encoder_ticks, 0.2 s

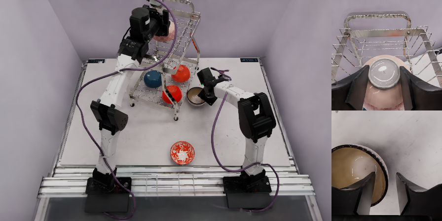R joints 22 114 82 -34 21 60, 430 -170 57, 48 -20 -85, -63 -76 -17, 35. L joints -24 129 150 -25 0 1, 583 52 430, 91 -40 -6, -40 -92 0, 51. Camera -177 25 969, 51 2 -86, 0 -100 -3
2294,3347,2976,1665,2287,2729,35,1774,3515,3754,1769,2044,2056,51

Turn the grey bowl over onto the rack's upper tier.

2297,3348,2960,1682,2288,2732,36,1772,3534,3759,1769,2043,2054,35
